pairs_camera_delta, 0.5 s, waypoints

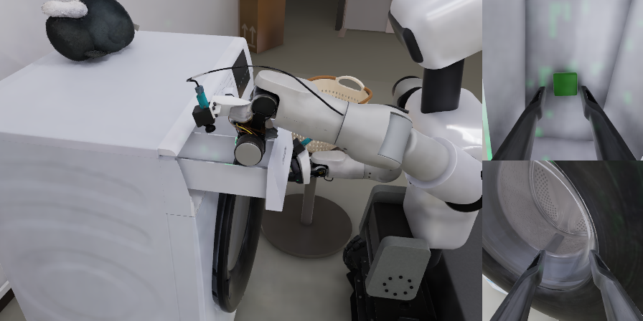R 73 30 1125, -99 12 -7, -13 -61 78, 41. L -12 14 699, -31 77 55, 7 -56 82, 35. Camera 1190, 0 -83 -56

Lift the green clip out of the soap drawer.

L: position x=+0 y=+7 z=+6 rotation rx=-0.1 ry=+0.3 rz=-0.4 grip=+1
